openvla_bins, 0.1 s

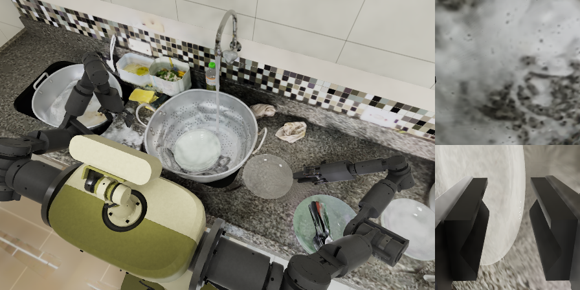R 324 130 1141, -73 22 64, 65 51 57, 22. L -419 -95 1241, 0 55 84, 94 29 -19, 78. Camera 1088, 0 -53 -85

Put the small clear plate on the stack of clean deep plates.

125 128 131 128 128 128 74 128 128 128 128 128 128 255
